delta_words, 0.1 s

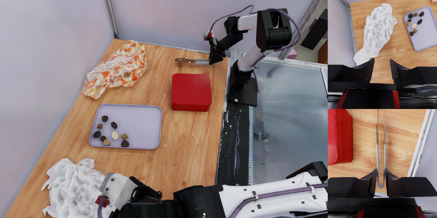R 242 766 823, -71 70 -1, 1 3 100, 25. L -91 585 84, -70 65 30, 39 0 92, 49. Camera 817, -1 83 55, 100 1 0

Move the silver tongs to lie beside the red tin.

R left 11 near 3 tipaway 1 ccw 3 tipleft 5 close 25 L right 0 tipaway 0 open 1
